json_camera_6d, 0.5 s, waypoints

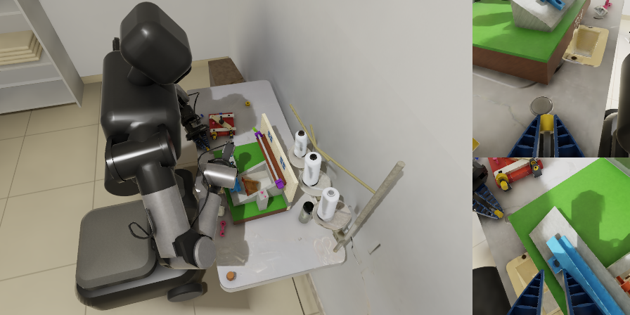R -48 45 1175, 6 -7 100, 95 30 -3, 19. L -143 -46 1372, 55 82 -13, -80 48 -36, 13. Camera 1085, 0 -59 -80
{"right": {"position": [-0.048, 0.045, 1.175], "rotation": [0.292, -0.953, -0.080, 0.955, 0.296, -0.034], "gripper": 0.019}, "left": {"position": [-0.143, -0.046, 1.372], "rotation": [0.232, -0.306, -0.923, -0.801, 0.479, -0.360], "gripper": 0.013}}

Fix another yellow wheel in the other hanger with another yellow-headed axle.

{"right": {"position": [-0.048, 0.045, 1.175], "rotation": [0.291, -0.953, -0.081, 0.955, 0.294, -0.033], "gripper": 0.019}, "left": {"position": [-0.144, -0.045, 1.371], "rotation": [0.233, -0.308, -0.922, -0.797, 0.483, -0.362], "gripper": 0.028}}
